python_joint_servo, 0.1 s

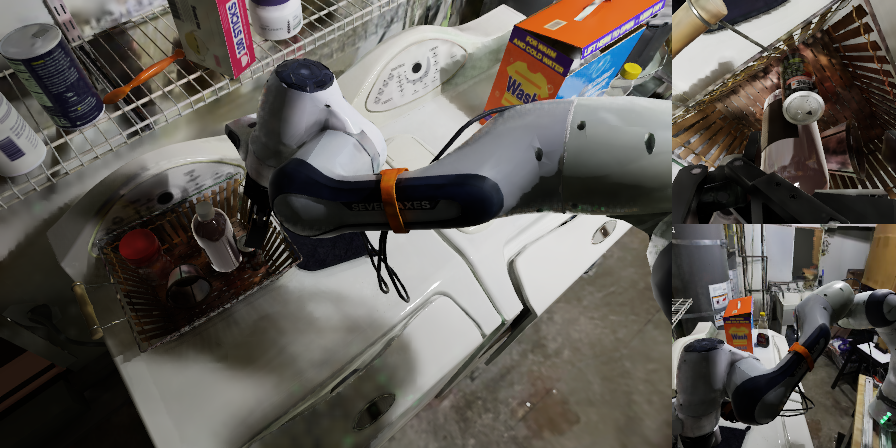R joints 17 44 42 -82 -20 131 -28, 499 604 166, 2 33 -94, -100 8 1, 82. Camera 70 474 813, 55 -2 -84, -5 -100 -1
arm.servo_j([0.290, 0.766, 0.727, -1.423, -0.347, 2.288, -0.483])
arm.gripper.move(0.082)

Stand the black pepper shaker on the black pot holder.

arm.servo_j([0.319, 0.881, 0.710, -1.368, -0.378, 2.337, -0.562])
